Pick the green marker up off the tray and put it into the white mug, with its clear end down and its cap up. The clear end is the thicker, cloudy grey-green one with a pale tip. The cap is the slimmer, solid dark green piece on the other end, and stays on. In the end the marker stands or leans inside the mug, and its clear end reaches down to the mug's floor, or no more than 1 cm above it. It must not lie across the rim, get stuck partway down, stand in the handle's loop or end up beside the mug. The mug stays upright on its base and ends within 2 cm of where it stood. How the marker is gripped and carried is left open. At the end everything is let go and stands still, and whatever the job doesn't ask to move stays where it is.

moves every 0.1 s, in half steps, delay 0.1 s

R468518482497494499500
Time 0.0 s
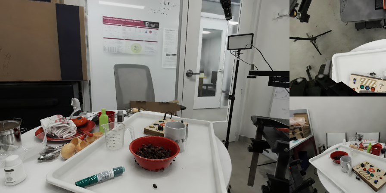C512 R582459408534594504454521414082e644380322

R437536464497486499500
R397560442496478500500
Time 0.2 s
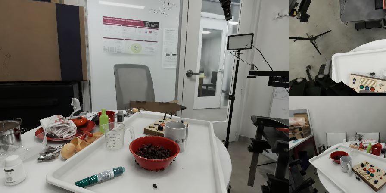C512 R580460407534594505455521413082e644380322

R373578428493474498500
R364588421493474498500
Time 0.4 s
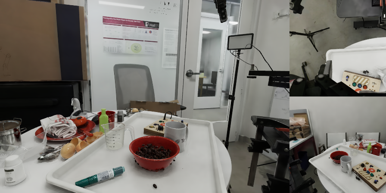C512 R573463403534594506461520410082e641380324

R362590421492474496500
R362592423493474498500
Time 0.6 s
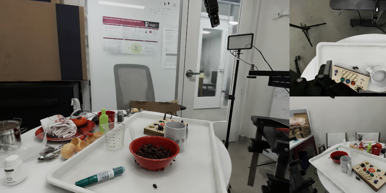C512 R563470396534594507469518407082e637379326

R361592426493474498500
R360590429493476498500
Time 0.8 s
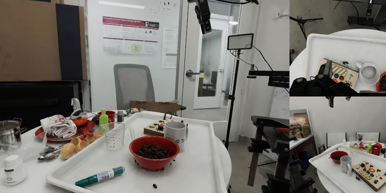C512 R553477390534594508477517404082e631379328

R358588429490476497500
R354588431490476497500
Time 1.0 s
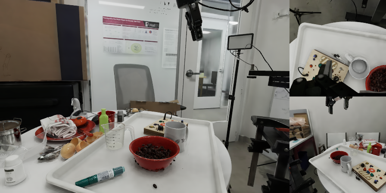C512 R544484384534594510484516402082e624380331

R353592431490476497500
R353596431490474497500
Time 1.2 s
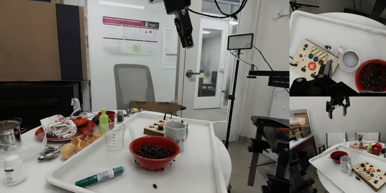C512 R534491379534594511492514401082e616381333

R353598431490474497500
R355602432490474497500
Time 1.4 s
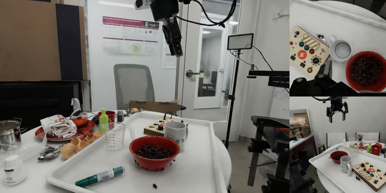C512 R524498373533594511499512401082e607384335

R356602434490474497500
R357606436492472496500
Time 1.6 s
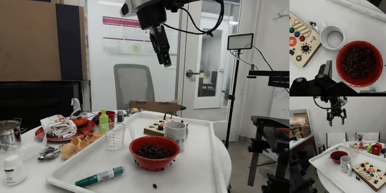C512 R515505367533594511506510401082e597388337

R356608441492470496500
R355612443492468496500
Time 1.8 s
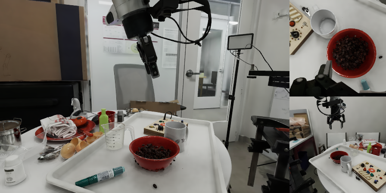C512 R505513361533594511512507401082e588393338

R356614445494468496500
R357618449495466498500
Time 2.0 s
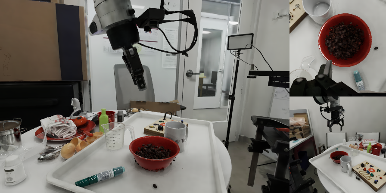C512 R496521355533594511520505402082e580400339

R359620448495466498500
R369612453495470498500
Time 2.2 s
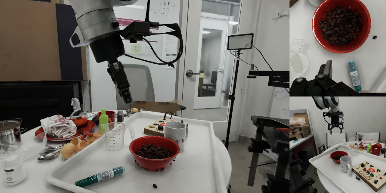C512 R487530351532594512528503404082e571408339

R378606460497472497500
R396590468497476497500
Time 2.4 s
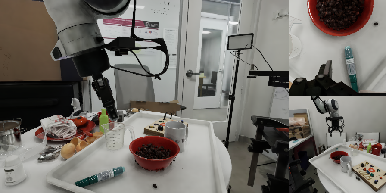C512 R479538346531594513535501406082e564417338

R412576475498478494500
R438548489500486496500
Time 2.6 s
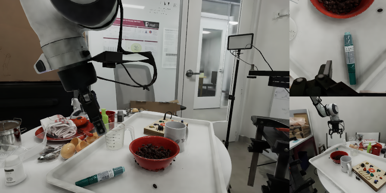C512 R472545343530594513540500408082e559426336

R459524498500492496500
R477504507501494497500
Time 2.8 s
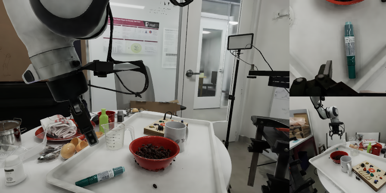C512 R468550341530594513543499410082e556433335

R486494509
R493490509
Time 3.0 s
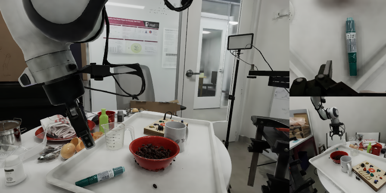C512 R466551341530595513543499410082e555435335

R496492508
R498496505
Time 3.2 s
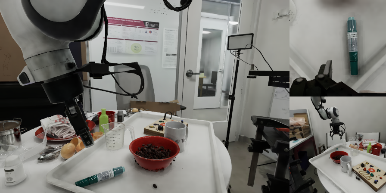C512 R466550341530594514544499410082e555436335

hold
R500504500
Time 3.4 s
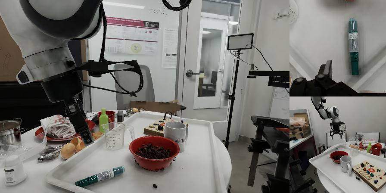C512 R466549342531594515545499411082e555436335

R502504499
hold
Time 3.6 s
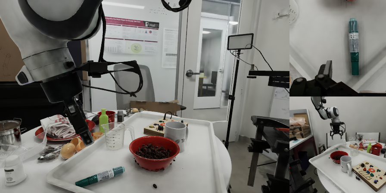C512 R466550342531594515545499411082e555437335

hold
hold
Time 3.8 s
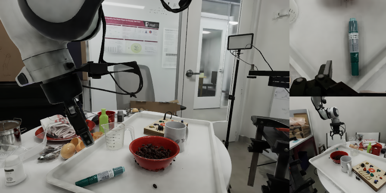C512 R466550342531594515545499411082e554437335

hold
R503538501500498500460
R504576500500496500460
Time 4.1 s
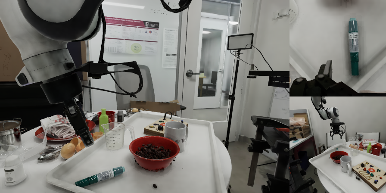C512 R466550342531594515545499411081e554437335

R504608500500494500461
R500626500501494502471
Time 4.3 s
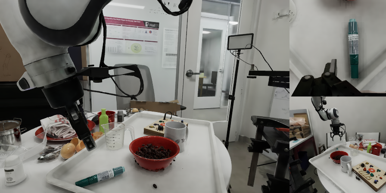C512 R467554342532593515546499411067e554439335

R494618500501494504479
R488600502501496504488
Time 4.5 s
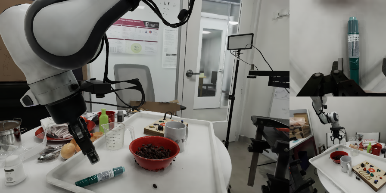C512 R468563341533593515547498412049e553444335

R484576504
R480556503
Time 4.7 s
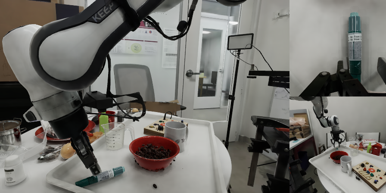C512 R469571341533593515547498412041e552449335

R480540503502498506500
R482532503502498506500
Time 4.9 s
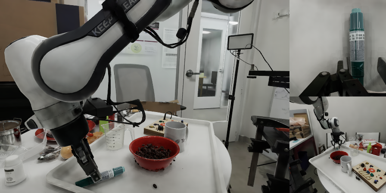C512 R469575341533593515547497412041e551453335

R484520502502498506500
R484514502502498506500
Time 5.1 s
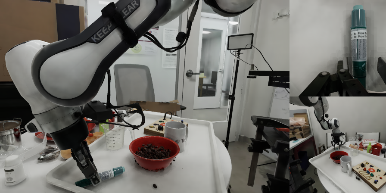C512 R469577341533593515547497412041e551455335

R485508501504498505500
R487506500504498505500
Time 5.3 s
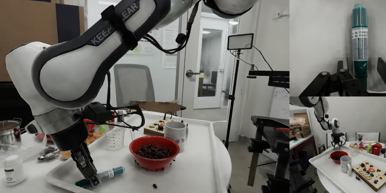C512 R468577342533593514547497412041e551456335

R489506500504498505500
R489506500504498505500
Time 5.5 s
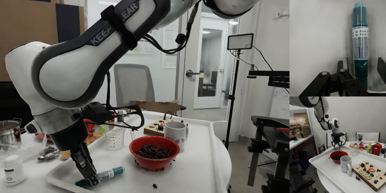C512 R468577341532593515547497412041e551456335

R492506501
R496506501
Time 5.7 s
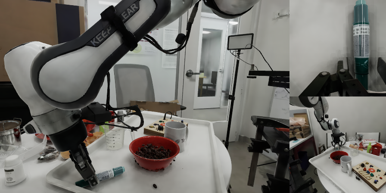C512 R467578341531594516548498412041e551456334

R498504501
hold
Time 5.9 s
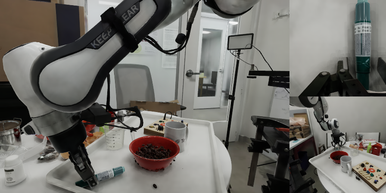C512 R467578342531594517549500413041e551456334

hold
hold
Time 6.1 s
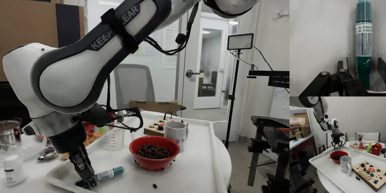C512 R467578342530594517549500413041e551456333

hold
hold
R502498499498502501460
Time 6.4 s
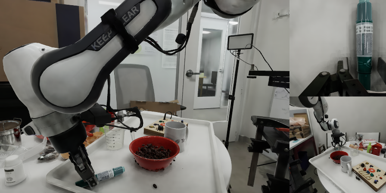C512 R467578342530594517549500413041e551456333

R504498499498502501460
R504498499497502499461
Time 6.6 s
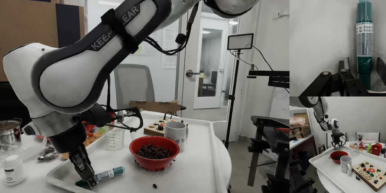C512 R466578342530594517549500413034e551456333

R506498500497502499470
R506498500499502498478
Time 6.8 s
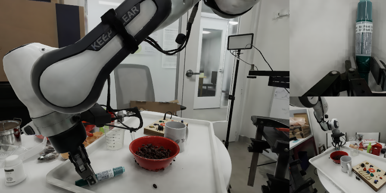C512 R466578342530594517549500413022e551456333

R506498500499502498478
R506468500499502498478
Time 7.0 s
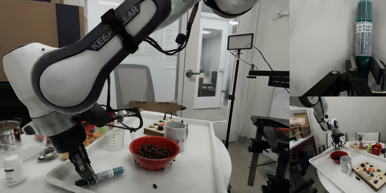C512 R466578342530594517549500413022e551456334

R507438502
R514394508496498500490
R524356512492494501490
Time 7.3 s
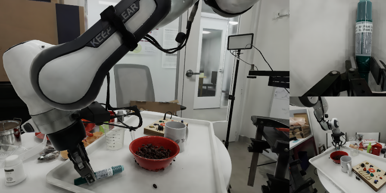C512 R465576342529594517548501412022e551454334

R544338520480482503490
R561332526469470507490
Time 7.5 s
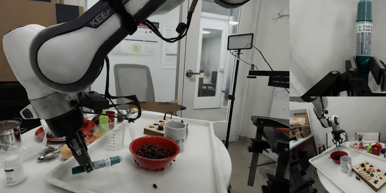C512 R464567344527595516549500413022e552447335

R584342541457462512490
R604352555454456515490
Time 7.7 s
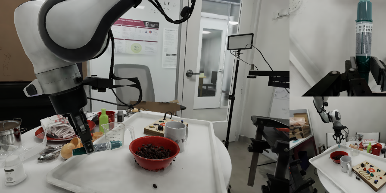C512 R465556346524597510554495416022e556436340

R625372571453452518490
R636388579454450519490
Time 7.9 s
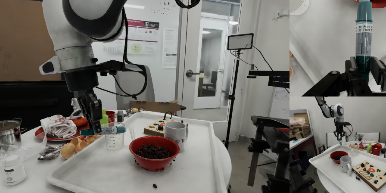C512 R469546352520598500561488422022e563425347

R645410585455450521490
R646426586455450523490
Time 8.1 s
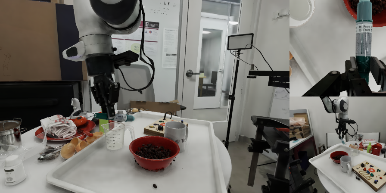C512 R477538360516598489570482431022e571415355

R642444588455450523490
R636454590456450525490
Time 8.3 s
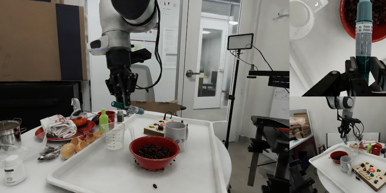C512 R487533369512597479578477441022e580409361

R632464590456450525490
R629468588454448526490
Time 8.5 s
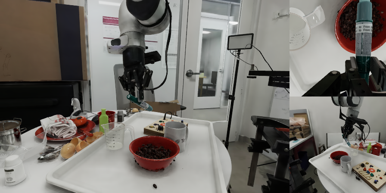C512 R497531378509595469585476452022e588406367

R621472585453450524490
R613474584455452523490
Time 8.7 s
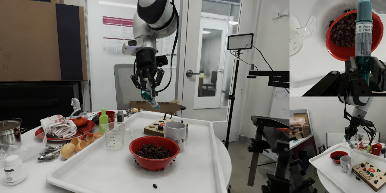C512 R507530386508591459590476464022e595405372

R589478573459456522490
R568482567462460523490
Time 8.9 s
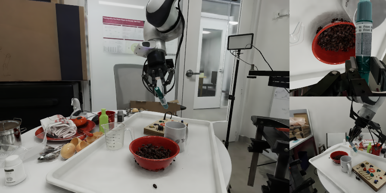C512 R518529394509587451594477476022e600406376

R531486537473472519490
R504488516481480513490
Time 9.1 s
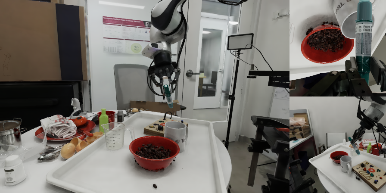C512 R525528399509583445597479485022e602408380

R486488497488486509490
R481486490492488507490
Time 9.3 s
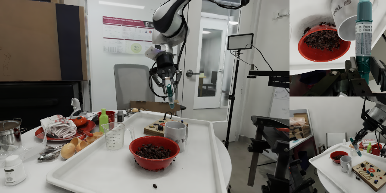C512 R526528401509581442598481489022e603410382

R484484491496490506490
R490486495495492504490
